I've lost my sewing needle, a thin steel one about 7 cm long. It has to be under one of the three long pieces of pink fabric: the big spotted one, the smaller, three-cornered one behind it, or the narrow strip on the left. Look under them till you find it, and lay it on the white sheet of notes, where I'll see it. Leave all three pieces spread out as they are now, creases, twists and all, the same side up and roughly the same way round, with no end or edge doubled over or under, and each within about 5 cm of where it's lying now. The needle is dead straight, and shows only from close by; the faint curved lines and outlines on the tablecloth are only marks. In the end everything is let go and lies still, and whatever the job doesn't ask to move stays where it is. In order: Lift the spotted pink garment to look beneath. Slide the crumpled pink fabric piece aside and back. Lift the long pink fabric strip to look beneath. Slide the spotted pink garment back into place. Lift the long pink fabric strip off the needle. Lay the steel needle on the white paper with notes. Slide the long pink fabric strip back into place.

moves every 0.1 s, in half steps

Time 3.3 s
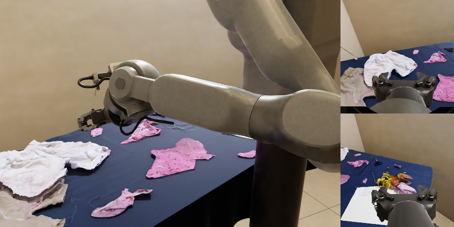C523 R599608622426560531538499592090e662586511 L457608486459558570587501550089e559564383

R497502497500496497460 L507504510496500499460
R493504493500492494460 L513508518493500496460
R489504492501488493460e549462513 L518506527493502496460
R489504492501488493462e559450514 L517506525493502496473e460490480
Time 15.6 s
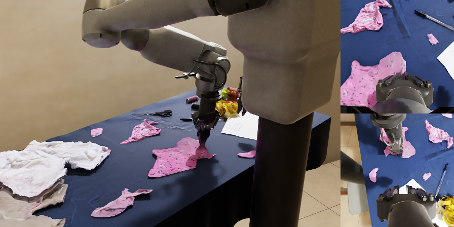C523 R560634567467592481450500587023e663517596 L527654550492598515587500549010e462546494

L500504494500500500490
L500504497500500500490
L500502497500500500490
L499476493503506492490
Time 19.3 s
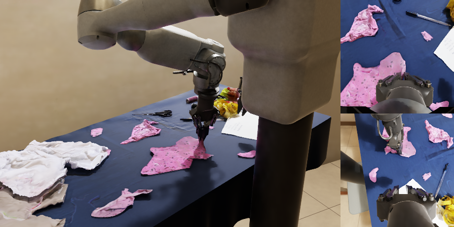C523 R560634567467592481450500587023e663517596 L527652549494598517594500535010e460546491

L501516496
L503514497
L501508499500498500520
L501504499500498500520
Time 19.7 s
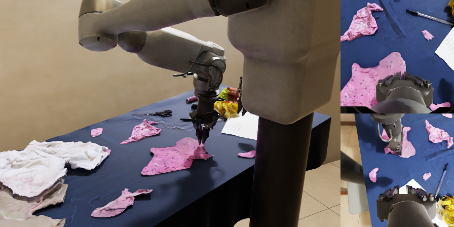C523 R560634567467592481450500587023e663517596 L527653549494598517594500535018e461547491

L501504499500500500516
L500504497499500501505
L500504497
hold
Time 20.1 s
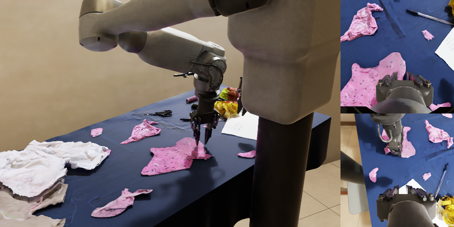C523 R560634567467592481450500587023e663517596 L527653549493598517594500535029e461547491

hold
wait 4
L497468500
L496436501
L472430525501510499500
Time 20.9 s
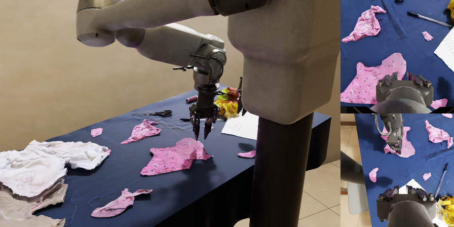C523 R560634567467592481450500587023e663517596 L526647549494599515594501534029e459543491

L449444540501518499500
L429468545500516500482
L432486545499516501482
L434496541499516501488
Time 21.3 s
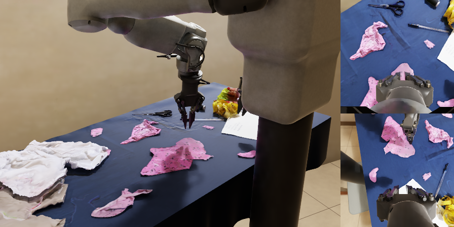C523 R560634567467592481450500587023e663517596 L515642556497599514598500521013e456535489

L432498542499516501500
L426498542499516501500
L428498541499516501500e501450518
L429498540499516501500e513400549
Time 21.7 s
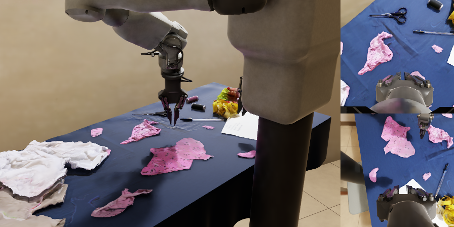C523 R560634567467592481450500587023e663517596 L503642563501599512600498508012e456527491

L425498541497520503500
L418500540497518506500
L419510535497512506500e540434557
L431516533499510504500e534462545
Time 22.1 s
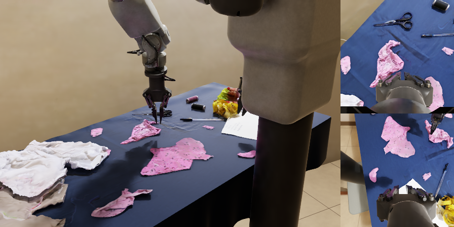C523 R560634567467592481450500587023e663517596 L491644570502600509600498496012e463511503

L436514530500508506500
L460506520
L475508514499502501500
L482514513500504500500e520494523
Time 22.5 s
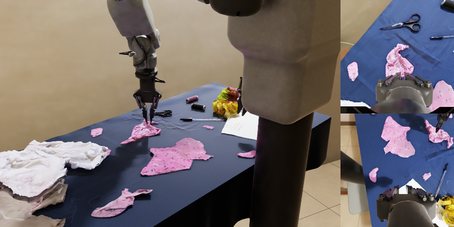C523 R560634567467592481450500587023e663517596 L484647574502600509600499493012e466510507

L475512514500504503500
L475506511
L482504510
L489506506500502500500
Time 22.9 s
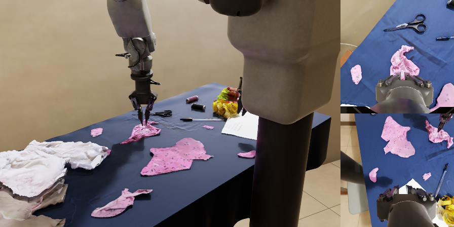C523 R560634567467592481450500587023e663517596 L480649575501600509600500492012e468511509

L492506506e513496513
L490504507e514494514
L487502507500502500500
L484500510
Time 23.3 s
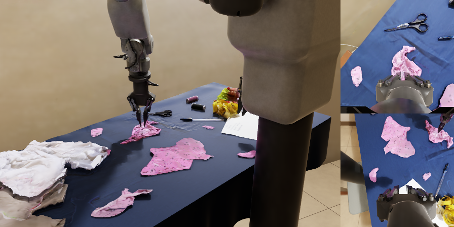C523 R560634567467592481450500587023e663517596 L479650576502600509600499491012e469511511

L492502506
hold
hold
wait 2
L499502501
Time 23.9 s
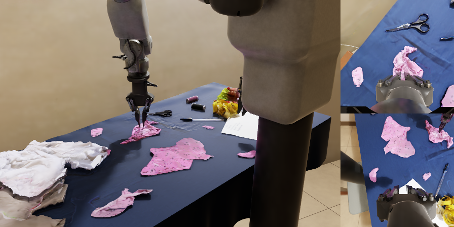C523 R560634567467592481450500587023e663517596 L478651577501600509600500490012e469512511

L499508501
L500508500
L501508499
L501508501
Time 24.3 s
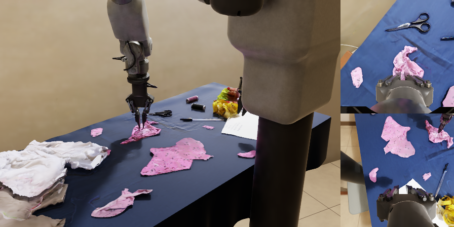C523 R560634567467592481450500587023e663517596 L478652577501600509600499490012e470513512

L500508500
L499508501
L499510501
L500508500
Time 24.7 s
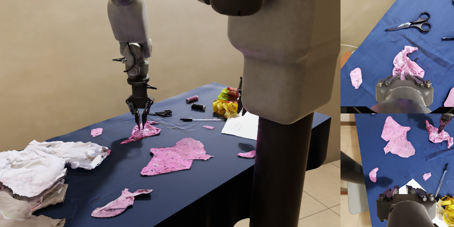C523 R560634567467592481450500587023e663517596 L478653577501600509600500490012e470514512

L500500500
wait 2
L501496499
L501496499
L501496499
hold
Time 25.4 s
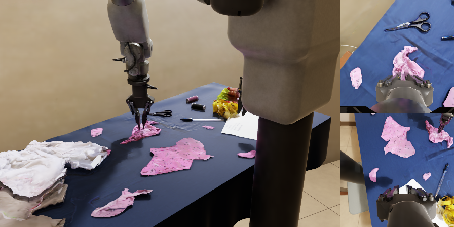C523 R560634567467592481450500587023e663517596 L478653577501600509599500490012e470513512

L489498503
L477498506
L467498507
L469500506
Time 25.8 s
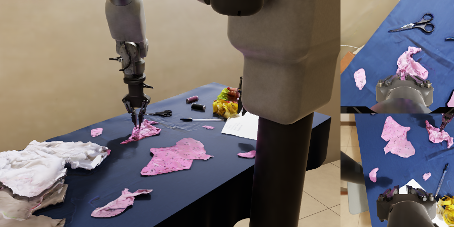C523 R560634567467592481450500587023e663517596 L474653578502600509599499490012e470514512

L469500506
L469500506
L467500507
L469500506
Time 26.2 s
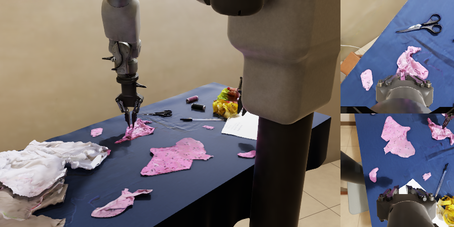C523 R560634567467592481450500587023e663517596 L468653579502600509599499490012e470515512

L470500507
L470500507
L473500507
L476500504
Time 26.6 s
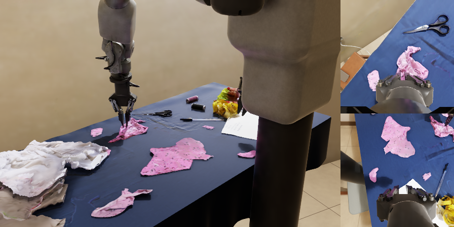C523 R560634567467592481450500587023e663517596 L463653581502600509600499490012e470516512

L482500504
L489500503
L492500503
L490502501
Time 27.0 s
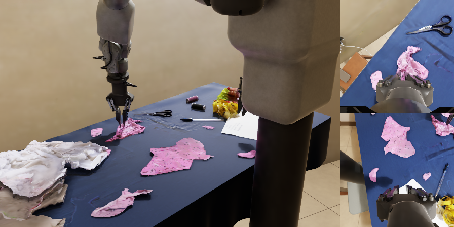C523 R560634567467592481450500587023e663517596 L461652581501600509600499490012e470517513

L487502501e508500508
L489500503e508498508
L487498504
L490496504
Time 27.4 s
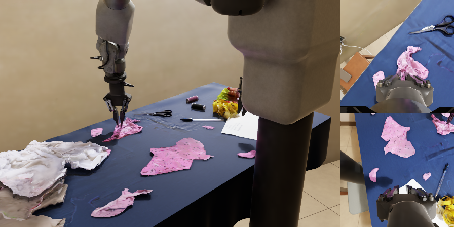C523 R560634567467592481450500587023e663517596 L459653582501600509600499490012e471517514

L496498501
hold
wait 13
L516500496
L530500493
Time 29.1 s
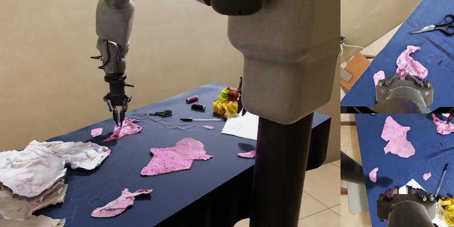C523 R560634567467592481450500587023e663517596 L459653581501600509600500490012e471517513

L542500492
L544500490
L544500490
L542500492
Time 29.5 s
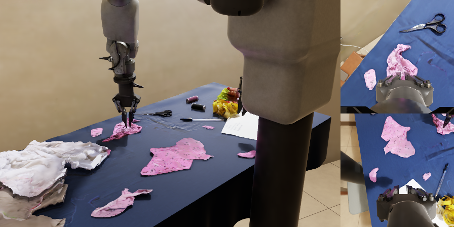C523 R560634567467592481450500587023e663517596 L467653579501600509600500490012e471514513

L540500492
L534500494
L528500494
L517500497
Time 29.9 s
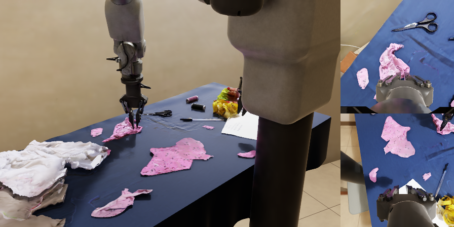C523 R560634567467592481450500587023e663517596 L473653578501600509599500490012e471513513

L516500499
L514498500
L516498499
L514500500
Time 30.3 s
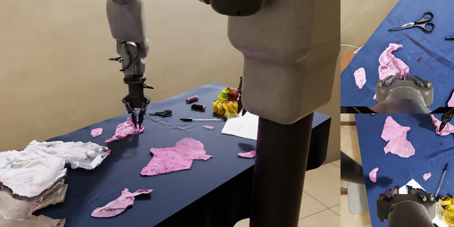C523 R560634567467592481450500587023e663517596 L475653577501600509600500490012e471512513

L514500500
L514500500
L514500500
L508500500
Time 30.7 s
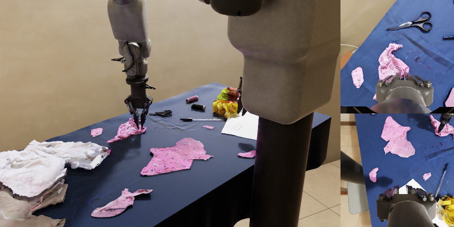C523 R560634567467592481450500587023e663517596 L477653576501600509600500490012e471512513

L504498501
L503498503
L503500503
L500500500
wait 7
L500502500
L500506500
L500506500
L500504500
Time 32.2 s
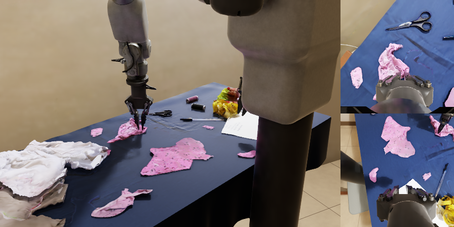C523 R560634567467592481450500587023e663517596 L477653577502600509600499490012e471513513

L511504497
L525504494
L537504492
L540502492
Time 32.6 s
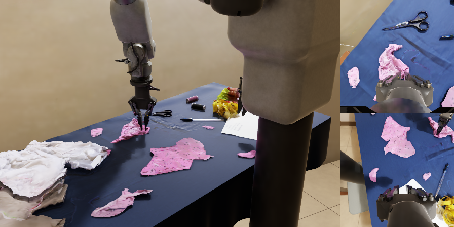C523 R560634567467592481450500587023e663517596 L480654576500600509600500491011e471512513

L535502490
L533500490
L527500490
L517500494e494506494
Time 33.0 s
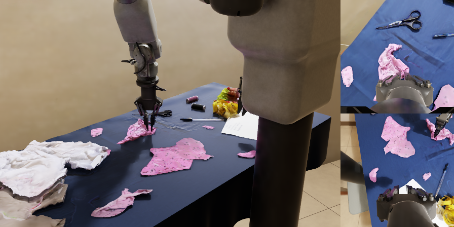C523 R560634567467592481450500587023e663517596 L485654575501600509600500490011e471512513

L514500497e494508494
L513502496
L516504493
L516504493
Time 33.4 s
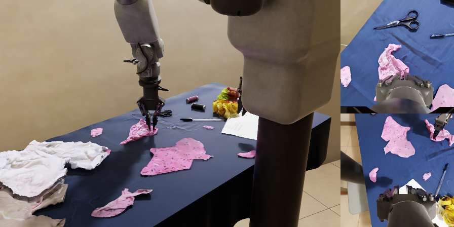C523 R560634567467592481450500587023e663517596 L487654575501600509600500490011e470513513

L517504494
L516504496
L513502496
L510502496
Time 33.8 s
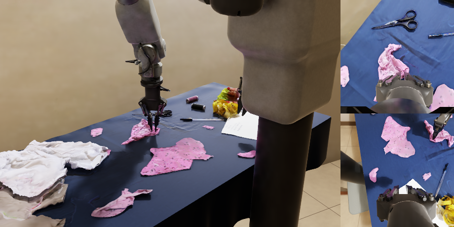C523 R560634567467592481450500587023e663517596 L488654574501600509600500490011e471513513

L507502496
L506502497
L500500500
hold
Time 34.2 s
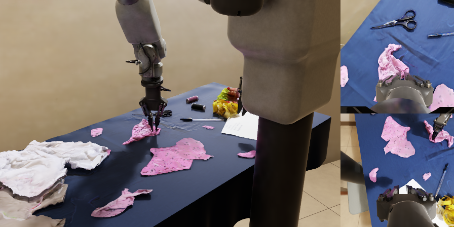C523 R560634567467592481450500587023e663517596 L489654574501600509600500490011e471513513

hold
hold
hold
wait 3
L497468494
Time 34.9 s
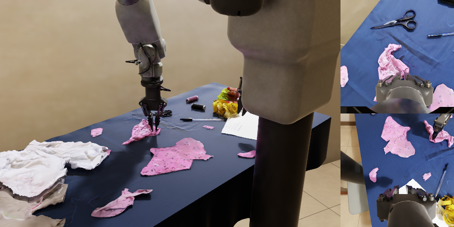C523 R560634567467592481450500587023e663517596 L489653574501600509600499490011e470511512

L497436489
L494426472503504500500
L494438452504508499500
L493464434503512497500
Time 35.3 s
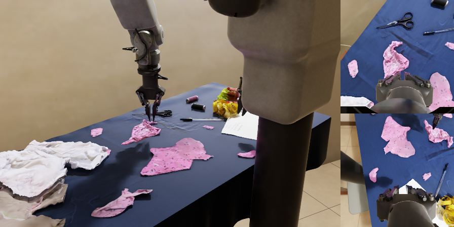C523 R560634567467592481450500587023e663517596 L487641567502599511599500486011e466501505

L492478429503514497500
L496488442501510499500
L494492443503510497500
L493496436504514499500
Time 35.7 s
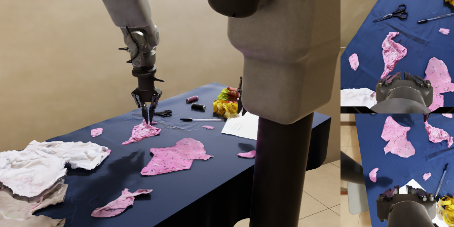C523 R560634567467592481450500587023e663517596 L485639555504599513597499477011e461495496

L490500434501510499500e490472467
L497498435503512497500e493470467
L487496431504514499500
L490498434503510497500
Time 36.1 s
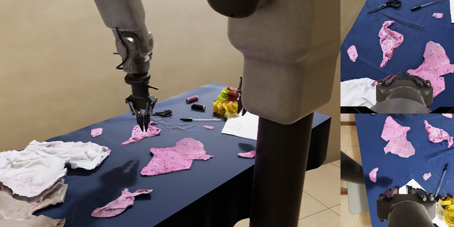C523 R560634567467592481450500587023e663517596 L482639542506599515595499468011e458491488

L493498436503512497500
L492498432503514497500
L493498436503510497500
L493496436503510497500
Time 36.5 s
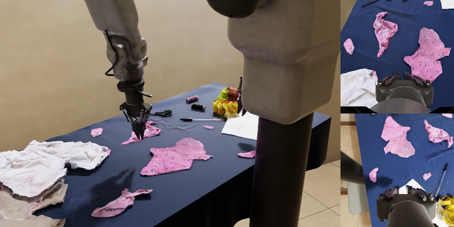C523 R560634567467592481450500587023e663517596 L480639529509598517591498460011e456488479

L492496432504512499500
L490498436504510499500
L493498436503512497500
L490496434503514497500
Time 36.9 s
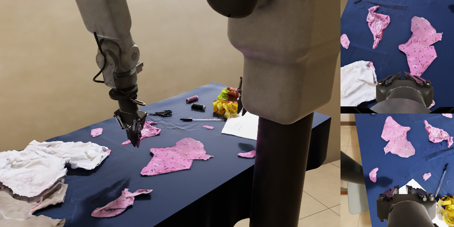C523 R560634567467592481450500587023e663517596 L478639516512598519587499451011e454485469

L492498438503510497500
L492498438503510497500e493496442
L490498434504512499500e494496432
L492498441504508499500
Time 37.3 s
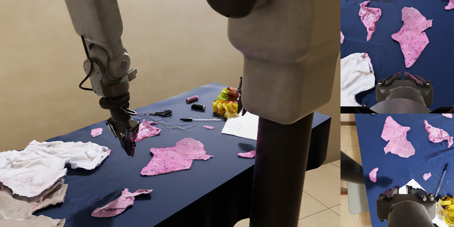C523 R560634567467592481450500587023e663517596 L475639503515597520582499443011e453484458

L493502439503510497500
L492506435504512496500
L492506443503508497500e497510432
L487510445501508499500e497516424
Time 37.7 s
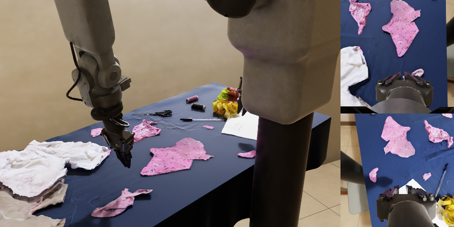C523 R560634567467592481450500587023e663517596 L474641490518596520577499436011e453485448

L486514443504508499500
L487514453
L490516456503504500500e501520448
L489518458503506500500e501526436
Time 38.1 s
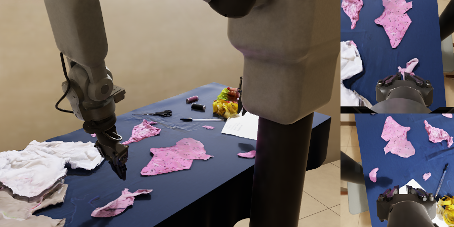C523 R560634567467592481450500587023e663517596 L472644480520596521573500432011e453488437

L492520458501504499500
L493510482
L494508483e504516459
L496510482501502499500e507522448
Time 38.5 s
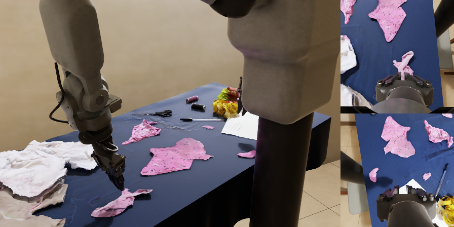C523 R560634567467592481450500587023e663517596 L471647474521596521572499430011e453491431

L493510484
L493506490503502500500
L496506490
L496504490e510516459
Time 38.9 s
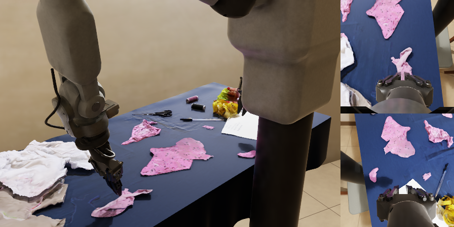C523 R560634567467592481450500587023e663517596 L470649471522595521570499429011e454493426

L497504492e511520452
L496502499503500500500
L493502499
L496504496
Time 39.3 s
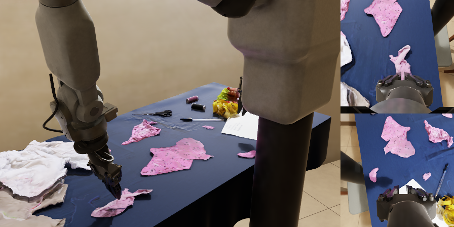C523 R560634567467592481450500587023e663517596 L470650469522595521570500429011e455496420

Le507510476
Le507510476
L499498507
L496496507
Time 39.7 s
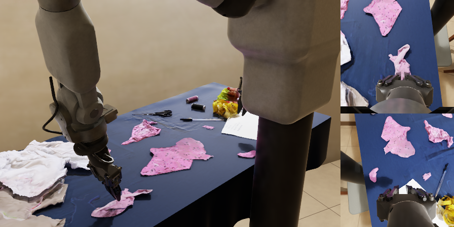C523 R560634567467592481450500587023e663517596 L470650468522595521570500429011e456497417

L499498504
L499498504
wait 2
L500502500
L503508497
L503508497
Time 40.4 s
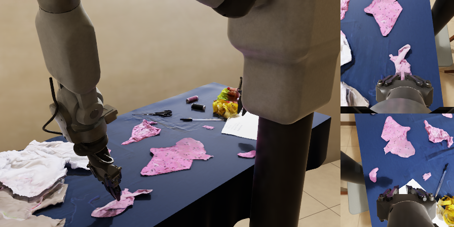C523 R560634567467592481450500587023e663517596 L470651469522595522570500429011e456498417

L503510497e507522473
L500512500e510526467
L500508500
L497508500
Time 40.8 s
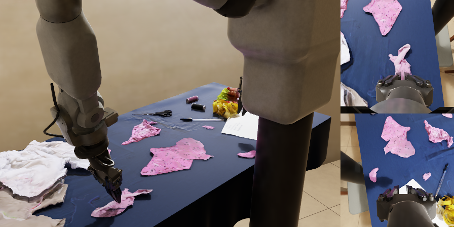C523 R560634567467592481450500587023e663517596 L470652469522595522570500429011e457502413

L500510497
L500508497e510522473
L499510499e513526467
L499510501
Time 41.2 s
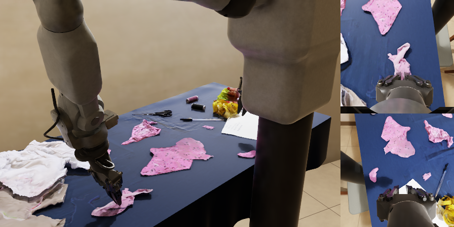C523 R560634567467592481450500587023e663517596 L470654469522595522570500429011e459505409

L500500500
L500500500
hold
L501500499
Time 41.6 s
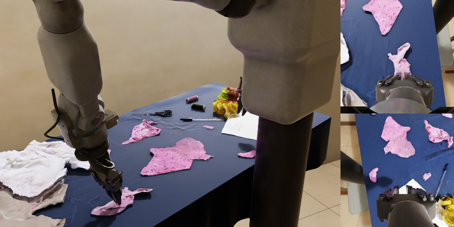C523 R560634567467592481450500587023e663517596 L470654469522595522570500429011e459506409

hold
hold
L493500507
L484500516
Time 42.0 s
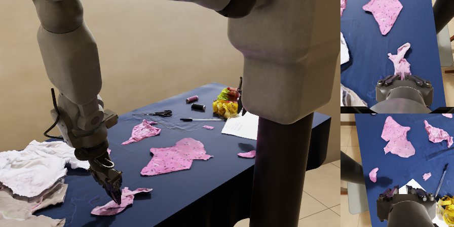C523 R560634567467592481450500587023e663517596 L469654470522595522570500429011e458506410

L477500523
L475500523e494512506
L473498521e496510504
L472498523
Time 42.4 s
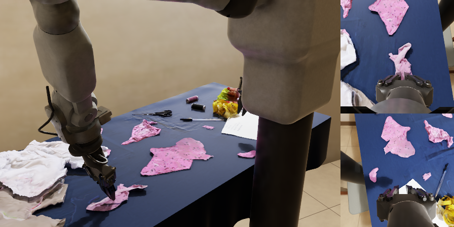C523 R560634567467592481450500587023e663517596 L465653474522595522570500429011e457507412

L476500521
L482500518
L486500514
L490500510
